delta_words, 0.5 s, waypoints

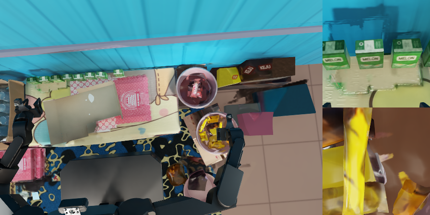R 353 1301 -33, 0 100 0, 100 0 3, 78. L -666 1176 141, -6 57 82, 100 1 7, 59. Camera 1377, -1 100 9, 100 1 0

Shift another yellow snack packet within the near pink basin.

R left 17 down 43 away 12 cw 5 close 47 L right 0 open 1
